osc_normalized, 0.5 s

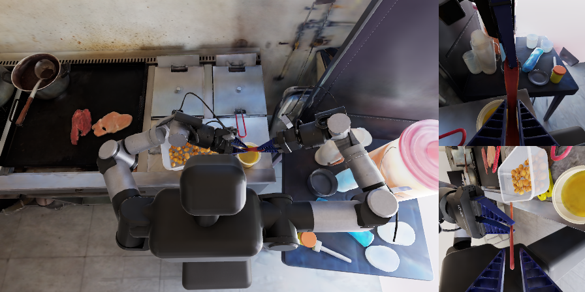R 260 -205 434, 0 87 -49, -9 -49 -87, 22. L 270 -152 409, -16 -91 -38, -98 18 0, 16. Camera -39 -37 1279, 35 -1 -94, -3 -100 0

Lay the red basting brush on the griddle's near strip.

[-0.026, -0.119, 0.072, -0.002, 0.005, 0.013, -0.52, 0.000, 0.000, 0.000, 0.000, 0.000, 0.000, 1.00]
